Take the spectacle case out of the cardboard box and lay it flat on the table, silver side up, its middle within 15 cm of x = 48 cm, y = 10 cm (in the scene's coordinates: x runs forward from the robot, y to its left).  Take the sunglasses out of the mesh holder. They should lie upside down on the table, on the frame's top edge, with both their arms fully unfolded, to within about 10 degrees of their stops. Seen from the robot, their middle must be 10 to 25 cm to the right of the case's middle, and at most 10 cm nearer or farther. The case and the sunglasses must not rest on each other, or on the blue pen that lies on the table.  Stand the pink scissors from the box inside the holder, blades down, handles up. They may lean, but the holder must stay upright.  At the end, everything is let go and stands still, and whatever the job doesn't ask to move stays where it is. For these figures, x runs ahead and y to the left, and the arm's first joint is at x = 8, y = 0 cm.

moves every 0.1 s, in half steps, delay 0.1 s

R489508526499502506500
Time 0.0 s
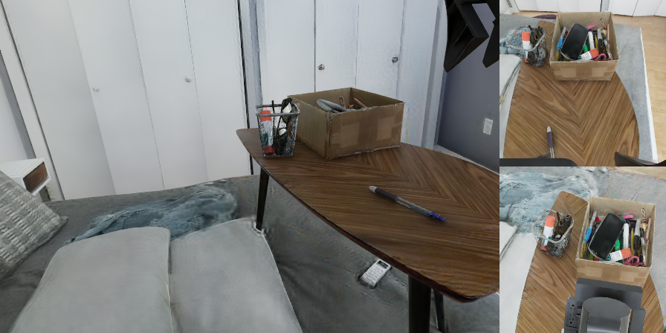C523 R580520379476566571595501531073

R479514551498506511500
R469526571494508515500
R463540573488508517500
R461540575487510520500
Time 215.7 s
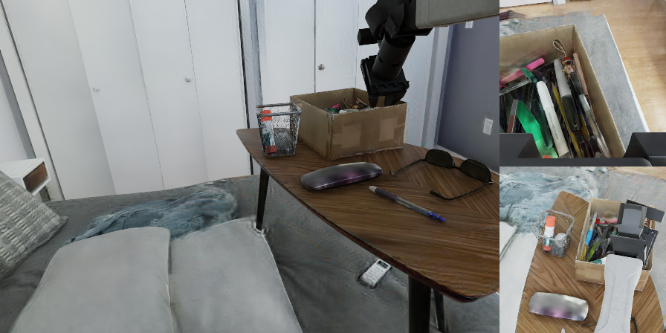C523 R575555449505572569600495498029

R496504495
R495502496
R495500496
R494494499
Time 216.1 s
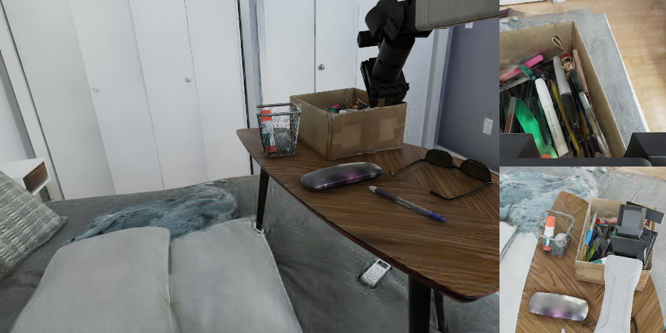C523 R575556449505573569600495498029

R497494500
R497494500
R497494500
R497494500
R497494500
R500494500
R500494500
R500494500
R500496500
R500496500
R500496500
R500496500
R500496500
R497496500
R496496501501504502500
R493494500
R491494502502506503500
R492494503502506503500
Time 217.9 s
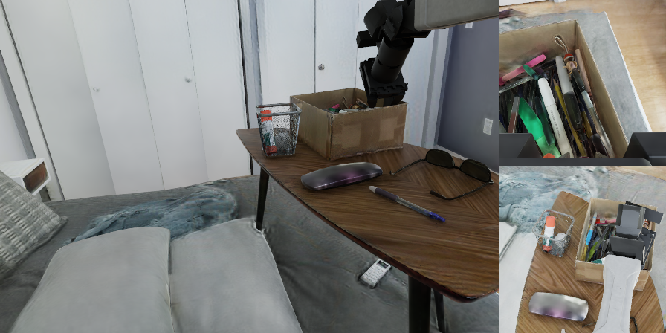C523 R574556449504573569600496498029

R490494503502508503500
R490494503502506503500
R490494503
R490494503
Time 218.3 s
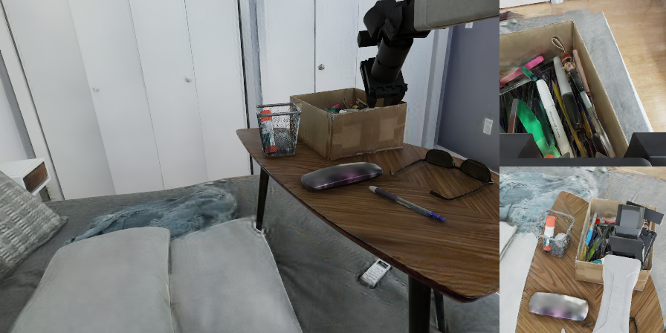C523 R574556449506572569600497495029

R490494503
R490494503
R490494503
R492496503
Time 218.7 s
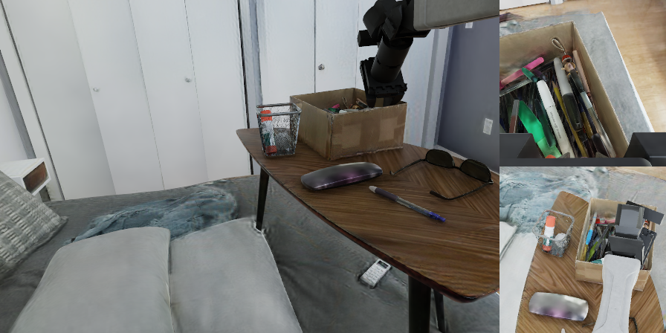C523 R574556449506572569600497494029

R492496503
R494498505
R500508503
R501510502
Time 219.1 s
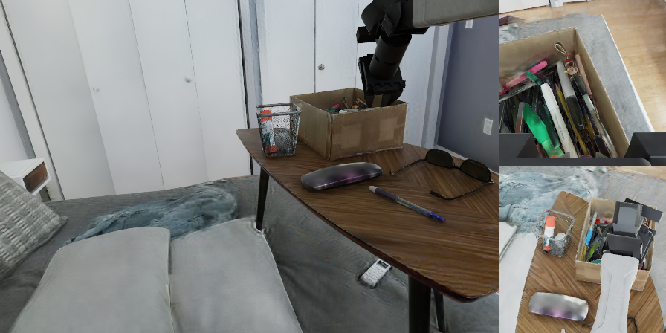C523 R573554449506571570600498494030

R503512500
R503512500
R503512500
R503512500
R504512499
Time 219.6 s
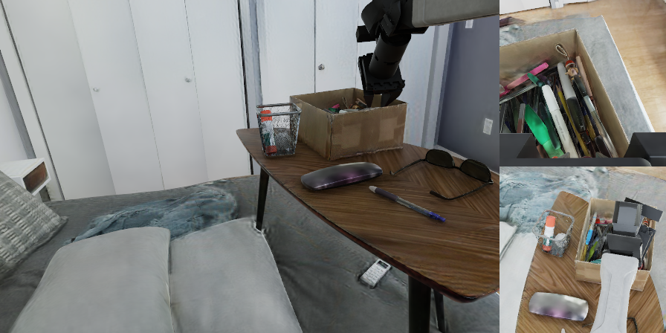C523 R572554449506571570600498494030

R503512498
R503512498
R503510498
R503510498
R503510498
R503510498
R503510498
R503510498
R503510498
R502508499
R498508501500500500500
R496508505
R494508505501502502500
R492504506
R489502506502502503500
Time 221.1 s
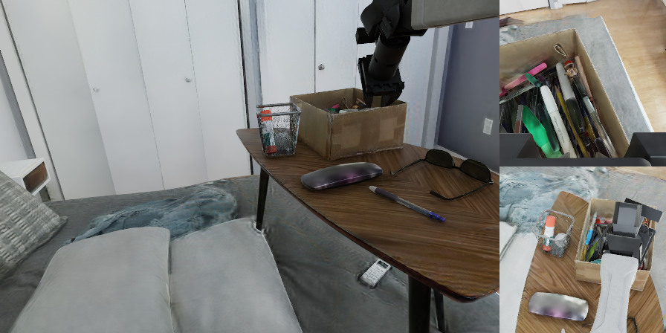C523 R573555450507571570600497493030

R488492507
R486486505505500504500
R486486505505500504500
R486486505505500504500
R486486505505500504500
R486486505505500504500
R488486504
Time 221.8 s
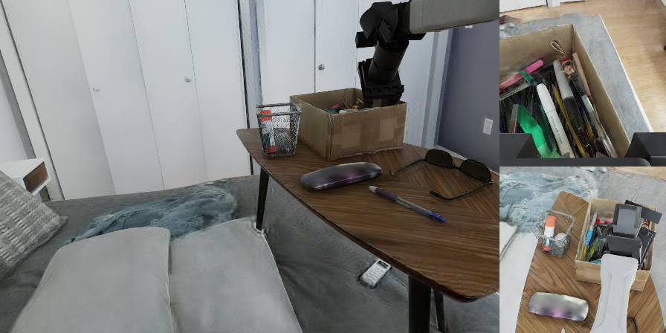C523 R573557450508571570600497492030

R488488504
R490488503
R491488502
R491488502
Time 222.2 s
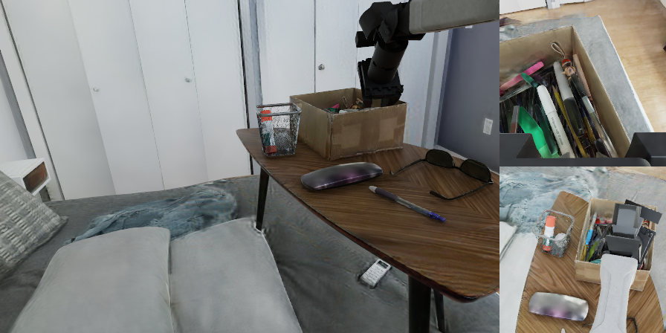C523 R573556450508571570600497492030

R493490500
R493490500
R493490500
R494490499
R494490499
R494490499
R496490501
R496492501
R496490501
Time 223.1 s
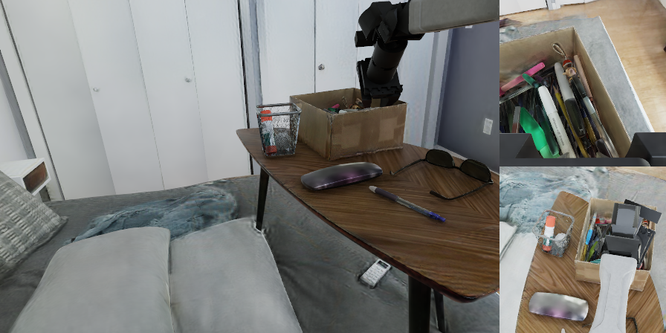C523 R572556451507570571600497492030

R498494501
R503496500
R504498499
R506500498
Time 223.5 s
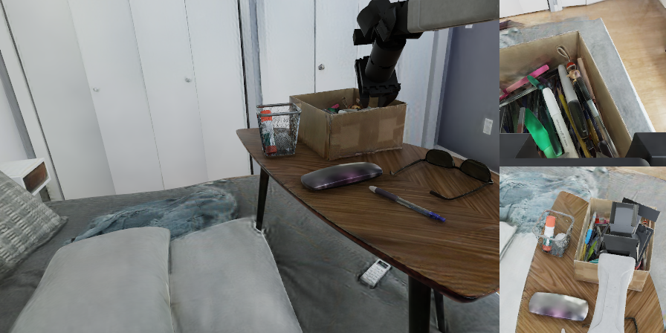C523 R571555451507570572600498493030

R506500498
R506500501
R505500504501500502500
R505500506
R506500505
R509500506502500499506
R512500506502500499506
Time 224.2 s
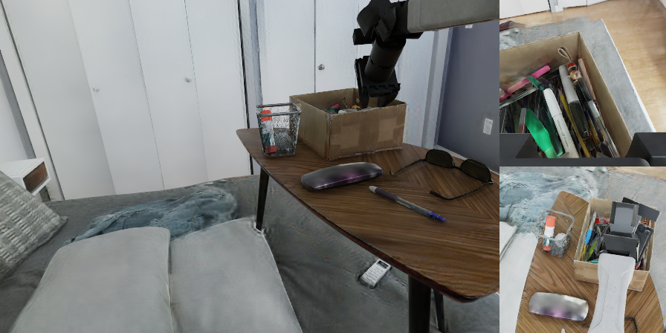C523 R571555451506569572600499493032

R516502508502502499507
R522502506
R524502505
R526502505501504494500
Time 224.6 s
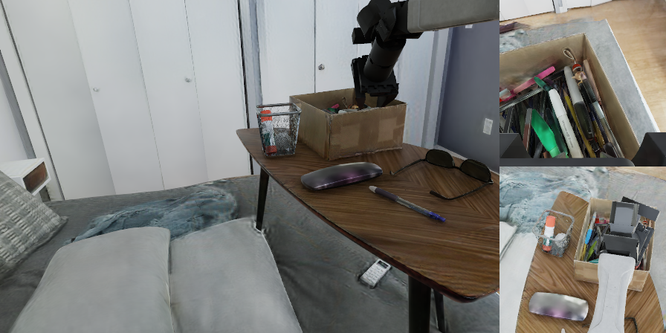C523 R569555451503569572600501495039

R526502505501504494500
R526504505501504494500
R526504505501506494500
R525504503501504494500
R520506500498504494500
R516506498496504495500
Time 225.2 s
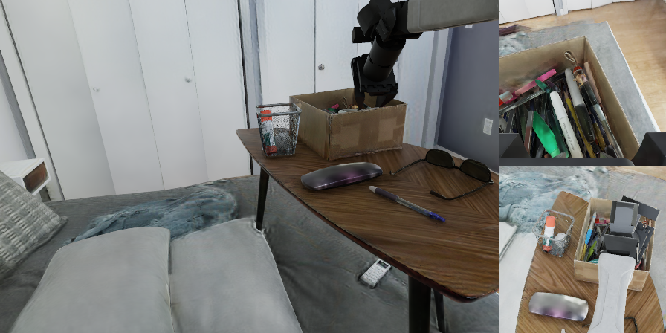C523 R569554452503568573600501495039

R516506498496504495500
R514504499
R511500504
R508500504
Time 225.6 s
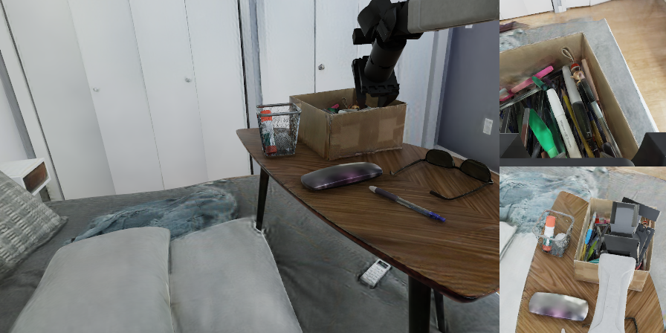C523 R570555451504569572600500494039

R508498504
R506500505
R504506502
R503510500
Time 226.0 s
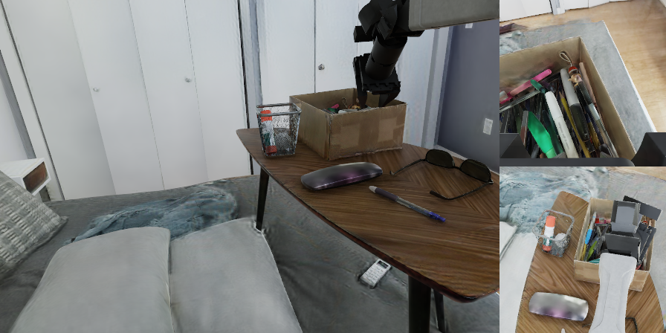C523 R571554452505569573600500494039

R500510500
R498510501
R498508501
hold
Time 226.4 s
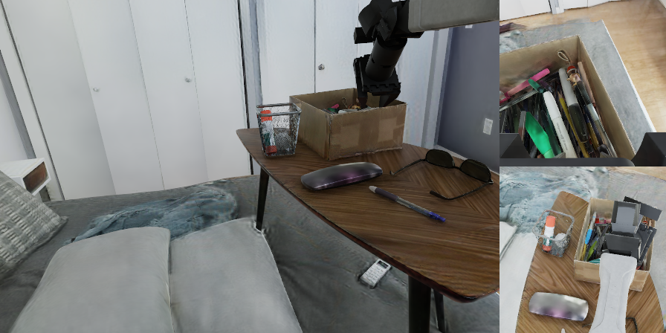C523 R571555452506569572600499493039

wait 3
R499490498503498500500
R499482498
R500478497504500499500
R500470497
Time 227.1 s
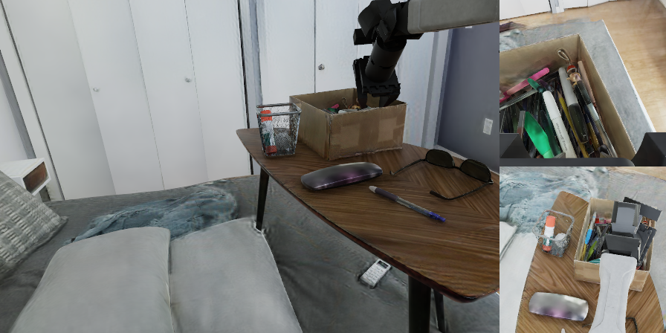C523 R571555452506569572600499494039

R500464497506500498500
R498456497507500500500
R498452494508502497505
R499448488506504495505
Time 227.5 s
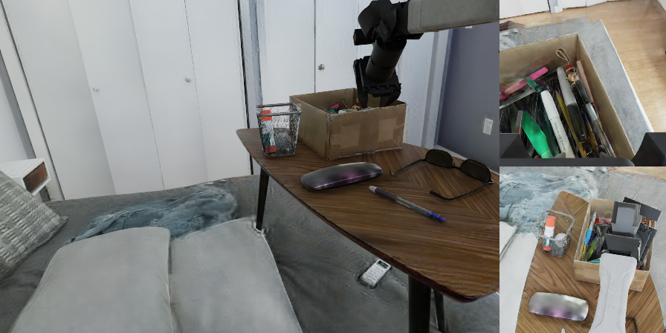C523 R572555452507569572600497493040

R498444484507506492509
R497438482508508491506
R496434481508508491508
R488430481510508493500
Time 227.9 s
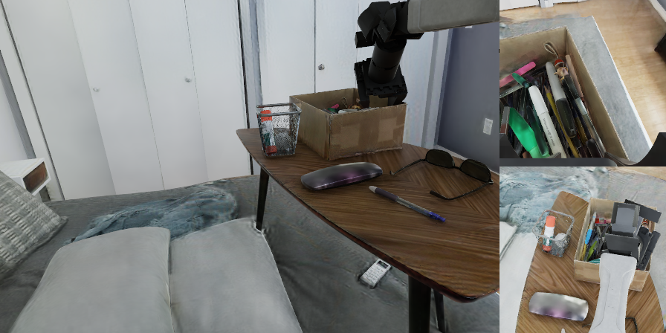C523 R575556450514571569599491489050

R483428488513504498500
R484428489513506498500
R489432486510508497500
R491436484509510496506
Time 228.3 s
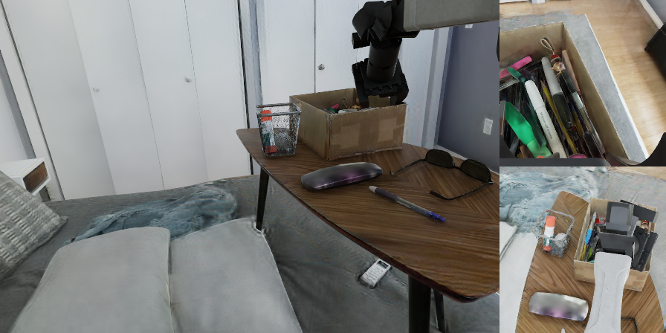C523 R575555447520571568598485487054

R488440487509510496506
R486450491510506500500
R485464496510504503500
R485476496507502502500
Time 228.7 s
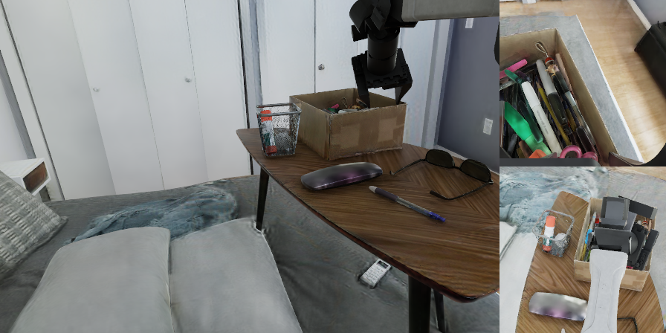C523 R576550446525569568597481483059

R486476495507502502500
R484476495505502504500
R484478495505500504500
R484478495505500504500
